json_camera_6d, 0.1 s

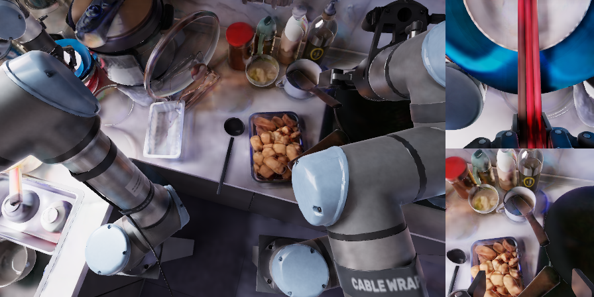R 260 -130 544, 9 -14 99, 99 8 -8, 88. L -502 -234 885, 20 50 84, 77 -61 18, 24. Camera 904, -5 -34 -94
{"right": {"position": [0.260, -0.130, 0.544], "rotation": [0.066, -0.988, -0.141, 0.994, 0.077, -0.076], "gripper": 0.088}, "left": {"position": [-0.502, -0.234, 0.885], "rotation": [-0.605, -0.615, 0.507, 0.771, -0.611, 0.179], "gripper": 0.024}}

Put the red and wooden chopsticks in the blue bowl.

{"right": {"position": [0.260, -0.130, 0.544], "rotation": [0.066, -0.988, -0.141, 0.994, 0.077, -0.076], "gripper": 0.088}, "left": {"position": [-0.503, -0.233, 0.890], "rotation": [-0.602, -0.615, 0.509, 0.773, -0.608, 0.180], "gripper": 0.000}}
